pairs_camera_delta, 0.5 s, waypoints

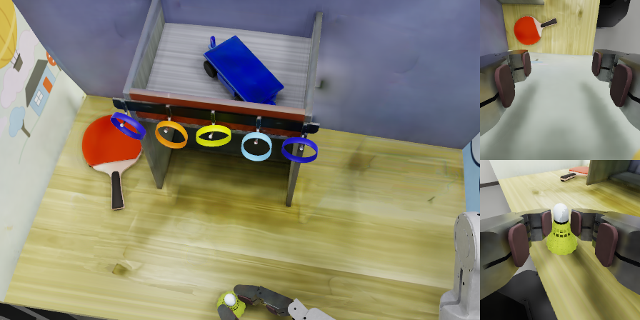R -16 291 1014, -71 -32 63, 63 -67 38, 39. L -425 -119 712, 2 47 88, -15 88 -46, 102. Camera 1092, 0 -46 -89

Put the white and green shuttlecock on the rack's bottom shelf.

R: rotation rx=+0.1 ry=-0.1 rz=-0.1 grip=-11 | L: position x=+0 y=+0 z=+0
